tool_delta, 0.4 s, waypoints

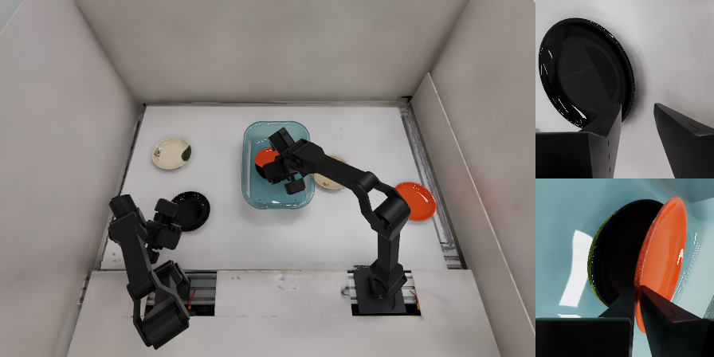R 52 852 526, -18 88 44, -33 -48 82, 2. L -314 883 310, 15 92 36, -36 39 -85, 27. Camera 948, 0 87 49, 100 0 0

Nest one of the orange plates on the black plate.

R500474524525500500498 L500500500500500500499
